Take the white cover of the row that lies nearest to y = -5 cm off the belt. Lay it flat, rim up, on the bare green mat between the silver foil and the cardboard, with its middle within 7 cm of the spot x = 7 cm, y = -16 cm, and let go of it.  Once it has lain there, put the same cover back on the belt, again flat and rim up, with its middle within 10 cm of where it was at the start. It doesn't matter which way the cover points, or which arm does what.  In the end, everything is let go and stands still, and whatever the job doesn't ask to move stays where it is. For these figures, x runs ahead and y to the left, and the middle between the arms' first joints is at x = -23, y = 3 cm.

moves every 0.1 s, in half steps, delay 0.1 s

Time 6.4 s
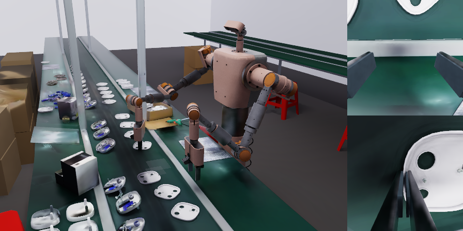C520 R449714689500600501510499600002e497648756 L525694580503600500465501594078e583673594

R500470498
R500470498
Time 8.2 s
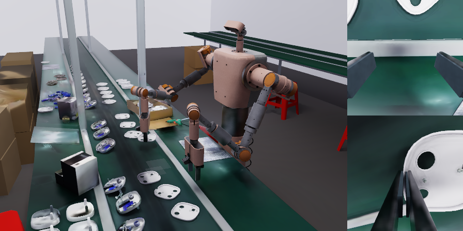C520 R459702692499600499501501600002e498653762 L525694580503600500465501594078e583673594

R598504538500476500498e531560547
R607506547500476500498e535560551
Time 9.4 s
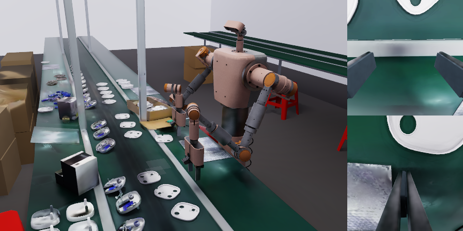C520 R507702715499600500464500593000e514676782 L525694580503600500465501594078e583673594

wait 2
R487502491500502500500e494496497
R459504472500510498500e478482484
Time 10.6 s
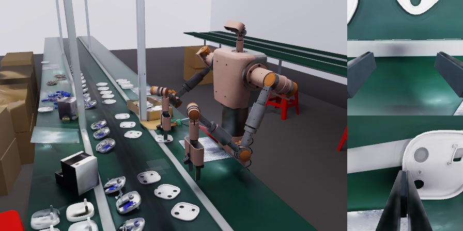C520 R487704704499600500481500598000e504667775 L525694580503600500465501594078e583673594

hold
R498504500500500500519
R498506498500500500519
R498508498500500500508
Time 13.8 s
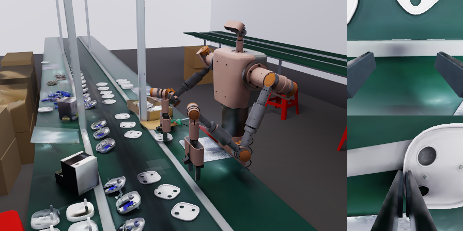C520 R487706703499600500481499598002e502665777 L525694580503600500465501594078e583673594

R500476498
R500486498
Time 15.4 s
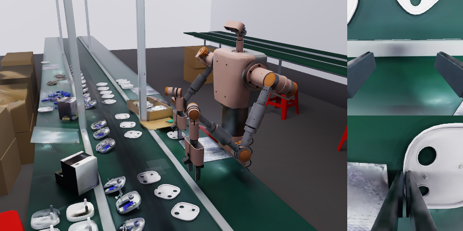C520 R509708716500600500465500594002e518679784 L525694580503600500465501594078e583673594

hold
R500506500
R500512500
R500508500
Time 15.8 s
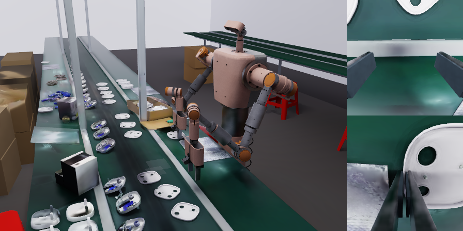C520 R509708716499600500465500594002e518679785 L525694580503600500465501594078e583673594

R500504502500498500517
R500502500500498500517
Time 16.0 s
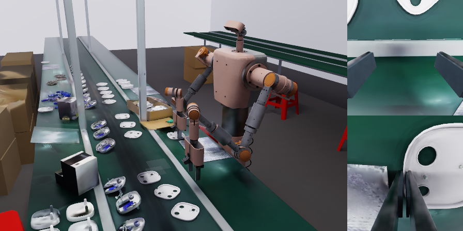C520 R509709716499600500465500594007e519679785 L525694580503600500465501594078e583673594

R500500500502500500507
hold
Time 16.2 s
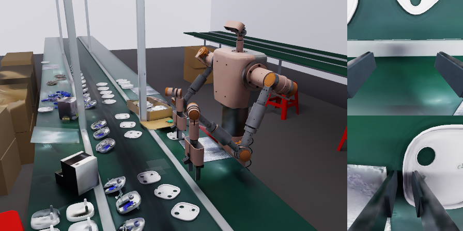C520 R509709716499600500465500593018e519679785 L525694580503600500465501594078e583673594

hold
hold
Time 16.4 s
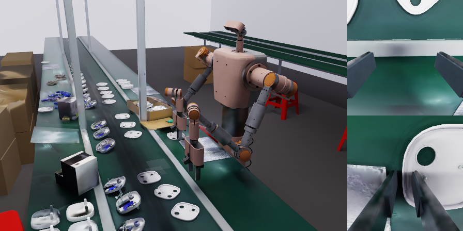C520 R509709716499600500465500594018e519679785 L525694580503600500465501594078e583673594

R500488500
R500476500
R500482500
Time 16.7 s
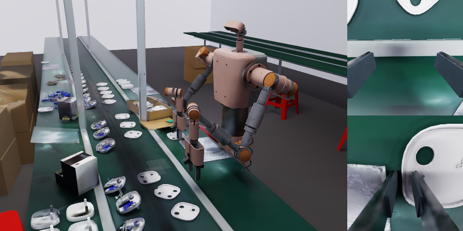C520 R509708716499600501465499594018e518679785 L525694580503600500465501594078e583673594

R500480498
R500474500
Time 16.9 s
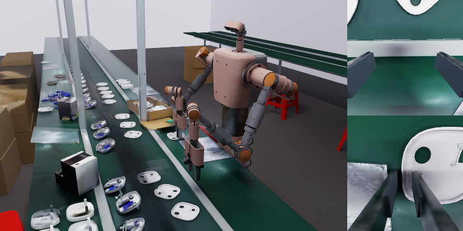C520 R509706716499600501465499594018e518678784 L525694580503600500465501594078e583673594

R500482498e484490498
R500494498e488494503
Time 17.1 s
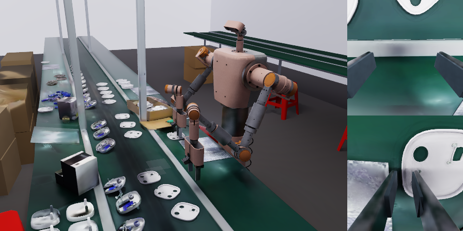C520 R509704716500600501465499594018e517677783 L525694580503600500465501594078e583673594

hold
hold
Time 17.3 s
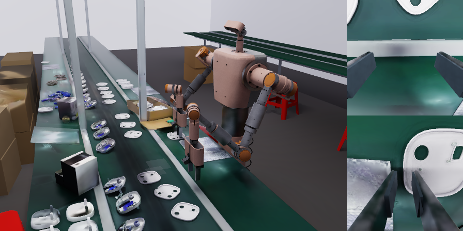C520 R509703716500600501465499594018e516677782 L525694580503600500465501594078e583673594

hold
R498512498e507504505
R494534497e517512512
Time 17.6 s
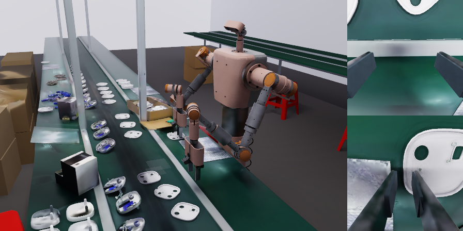C520 R509703716500600500464499593018e516677783 L525694580503600500465501594078e583673594

R494540497500502500500e520514514
R498522500e513508509
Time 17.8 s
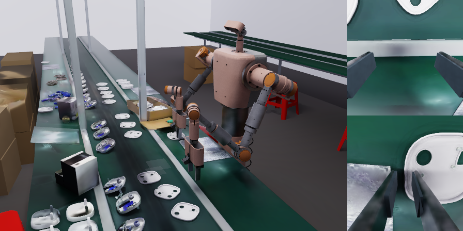C520 R508707715499600500465500593018e517678783 L525694580503600500465501594078e583673594

R500508500
hold
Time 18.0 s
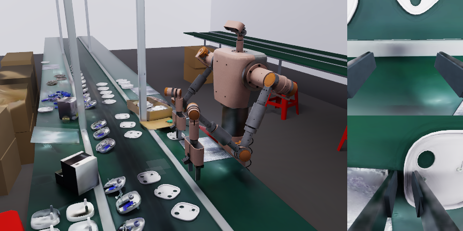C520 R508709715499600500465499594018e518678784 L525694580503600500465501594078e583673594

hold
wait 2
R500500500500500500481
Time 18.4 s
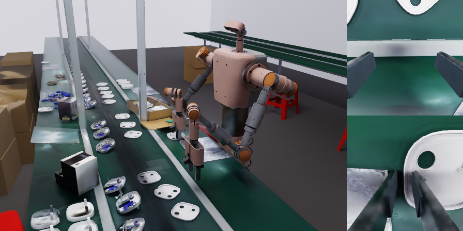C520 R508709715499600500465499594018e518678784 L525694580503600500465501594078e583673594

R500500500500500500481
hold
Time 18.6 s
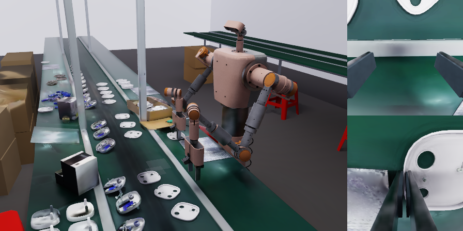C520 R508709715499600500465499594002e518678784 L525694580503600500465501594078e583673594

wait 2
R500488500
R500476500
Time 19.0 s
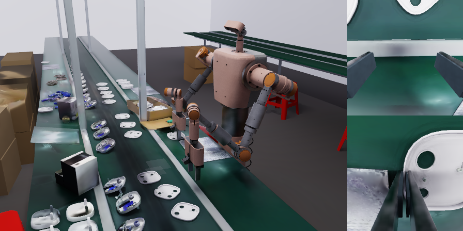C520 R508709715499600501465499594002e518678784 L525694580503600500465501594078e583673594

R500470502
R500468500
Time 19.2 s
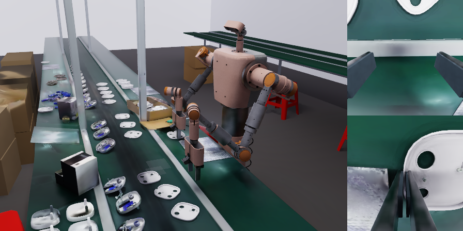C520 R508707716499600501465499594002e518678783 L525694580503600500465501594078e583673594

R500470498
R500482498
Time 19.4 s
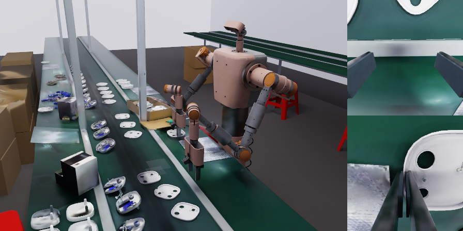C520 R508704716499600501465499594002e517677782 L525694580503600500465501594078e583673594

R500494498e490494501
Re490496505
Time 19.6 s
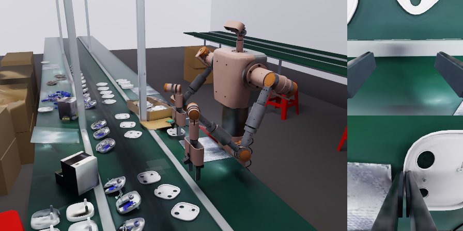C520 R508702715500600501465499594002e516676781 L525694580503600500465501594078e583673594

hold
hold
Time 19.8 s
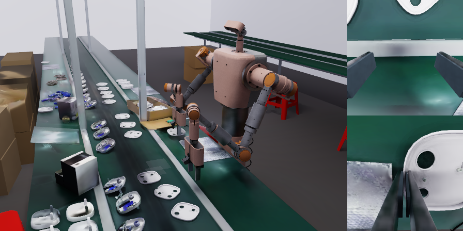C520 R508702716500600501465499594002e515676781 L525694580503600500465501594078e583673594

hold
R494500497e496498500
R476500484e491492493
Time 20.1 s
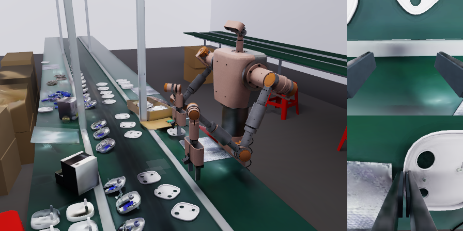C520 R508702715500600501465499594002e515676781 L525694580503600500465501594078e583673594

R453500471498502500498e482484482
R431500457e473476473
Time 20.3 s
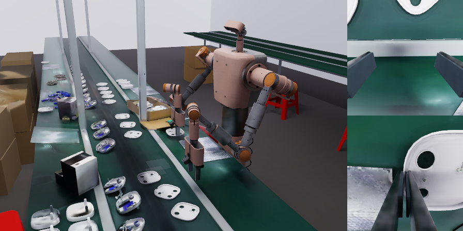C520 R505702714500600501465499594002e514675780 L525694580503600500465501594078e583673594

R412500449498504500498e468466465
R402500444e464460457
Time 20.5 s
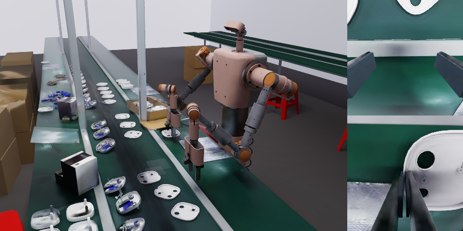C520 R497702709499600500466500594002e511672777 L525694580503600500465501594078e583673594

R398500446e463454455
R394500450e463450455
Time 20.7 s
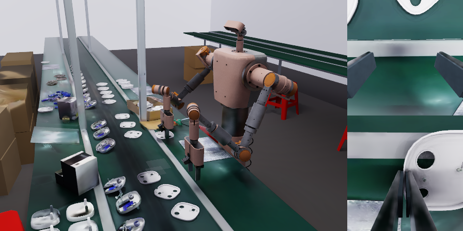C520 R487702703499600499466500594002e507668773 L525694580503600500465501594078e583673594

R397498454e465446455
R403498460e468446457
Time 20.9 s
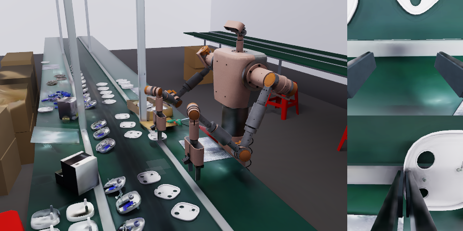C520 R476703698499600499466500594002e504663768 L525694580503600500465501594078e583673594

R414500466e472448461
R429500475502500500498e478454466
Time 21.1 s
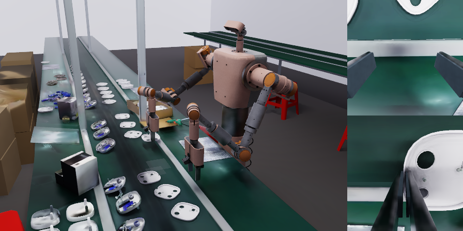C520 R466703694499600499466500594002e501658764 L525694580503600500465501594078e583673594

R446500483e483460472
R461498488500498500498e488470481
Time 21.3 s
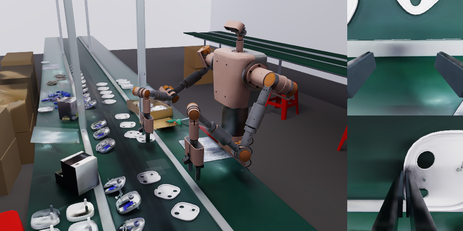C520 R459703692500600500466500594002e499653761 L525694580503600500465501594078e583673594

R477500492e493482489
R492500497e495490494
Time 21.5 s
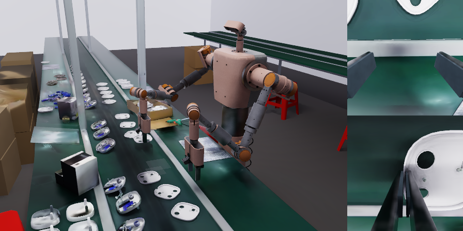C520 R456703691500600500465500594002e498651759 L525694580503600500465501594078e583673594

hold
hold
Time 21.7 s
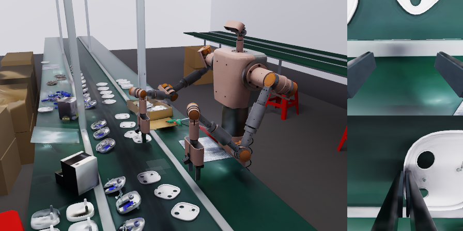C520 R455703691500600500465500594002e497650759 L525694580503600500465501594078e583673594

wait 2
R498522500e504504500
R500564500e516518498
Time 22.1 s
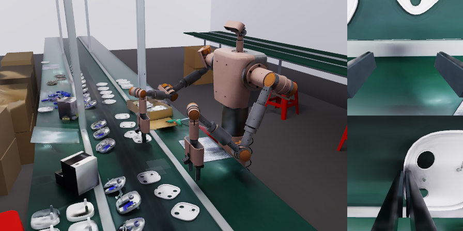C520 R455703690499600500465500594002e498650759 L525694580503600500465501594078e583673594

R502576500e520520498
R504544504e512512499
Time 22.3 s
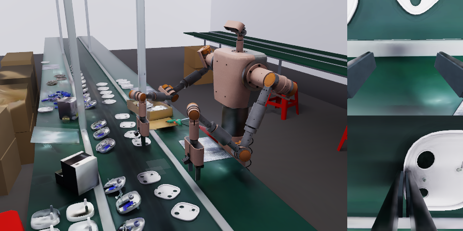C520 R455710690499600500465500594002e499652759 L525694580503600500465501594078e583673594

R502512502
hold
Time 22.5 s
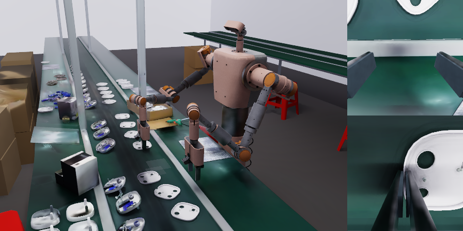C520 R455714691500600500465500594002e500653759 L525694580503600500465501594078e583673594

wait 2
R500504500
R500508500
R500504500500500500517
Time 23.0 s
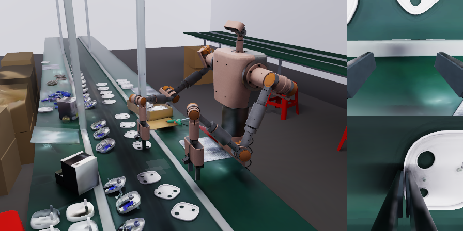C520 R455714691499600500465500594002e500653759 L525694580503600500465501594078e583673594

R500502500502500500517
R500502500500500500507
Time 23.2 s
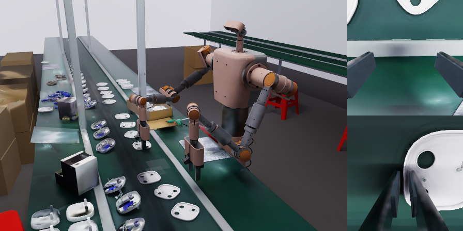C520 R455714691500600500465500594015e500653759 L525694580503600500465501594078e583673594

hold
hold
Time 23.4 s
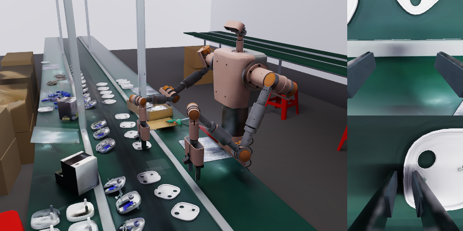C520 R455715690500600500465500594018e500653759 L525694580503600500465501594078e583673594

hold
R500488500
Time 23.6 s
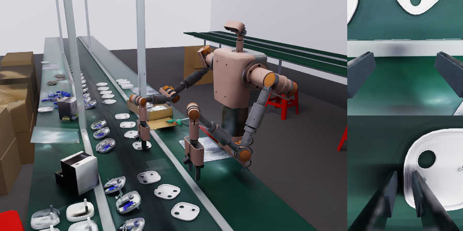C520 R455715690499600500465500594018e500653759 L525694580503600500465501594078e583673594

R500476500
R500470498
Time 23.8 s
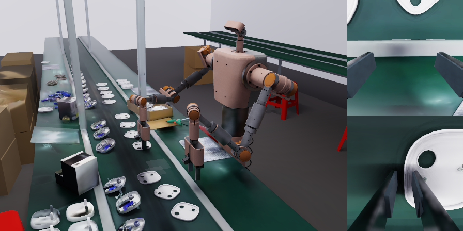C520 R455714690499600500465500594018e500653759 L525694580503600500465501594078e583673594

R500470498
R500470500
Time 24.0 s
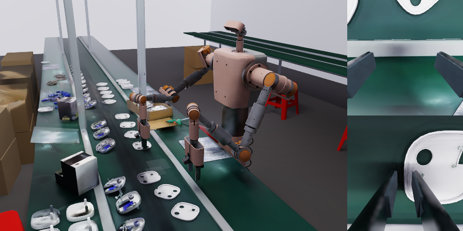C520 R455711690500600500465500594018e500652759 L525694580503600500465501594078e583673594

R500470500
R498478500
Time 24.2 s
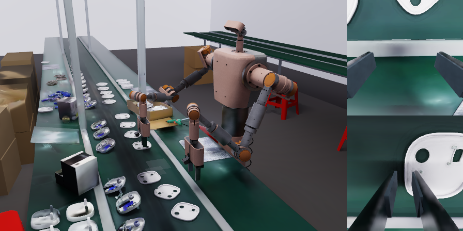C520 R455708690500600500465500594018e499652758 L525694580503600500465501594078e583673594

R498478500500500500540
R500472500500500500540
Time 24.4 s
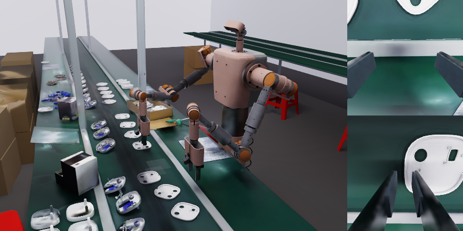C520 R455706690500600500465500594028e499651758 L525694580503600500465501594078e583673594

R500482498500500500540
R500494498500500500520
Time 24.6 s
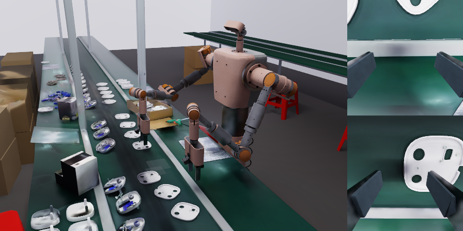C520 R455703690499600500465500594065e498650758 L525694580503600500465501594078e583673594

R500498500500502500505
hold
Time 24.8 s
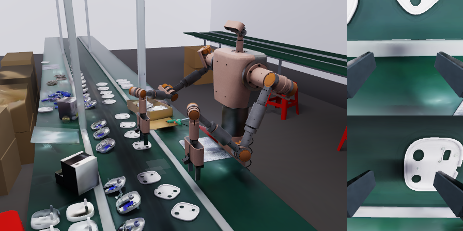C520 R455702690499600500465500594078e498650758 L525694580503600500465501594078e583673594

hold
hold
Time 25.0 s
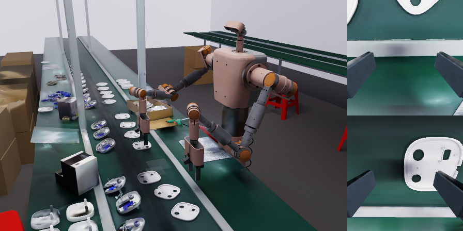C520 R455702690499600500465500594078e498650758 L525694580503600500465501594078e583673594

hold
hold
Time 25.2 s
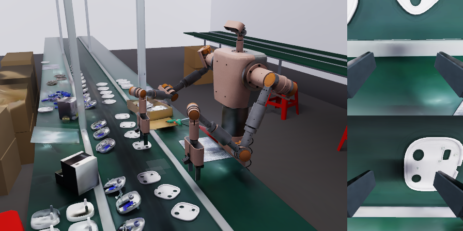C520 R455702690499600500465500594078e498650758 L525694580503600500465501594078e583673594

hold
hold
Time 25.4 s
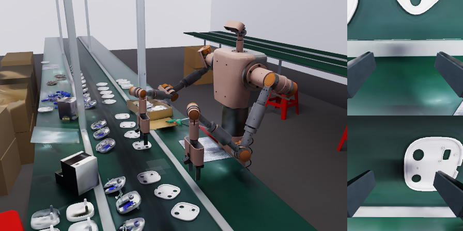C520 R455702690499600500465500594078e498650758 L525694580503600500465501594078e583673594

hold
hold
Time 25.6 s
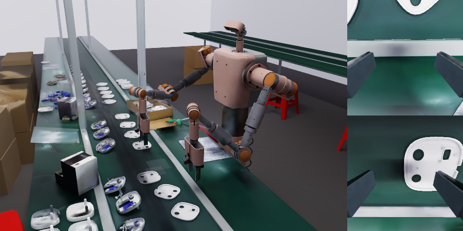C520 R455702690499600500465500594078e498650758 L525694580503600500465501594078e583673594

hold
hold
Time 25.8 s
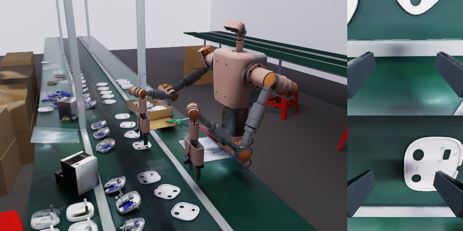C520 R455702690499600500465500594078e498650758 L525694580503600500465501594078e583673594

hold
hold
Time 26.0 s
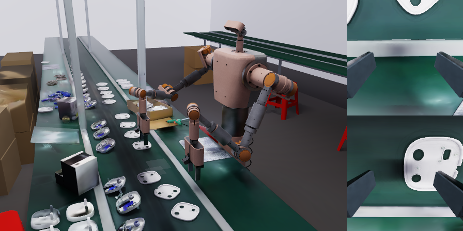C520 R455702690499600500465500594078e498650758 L525694580503600500465501594078e583673594

done
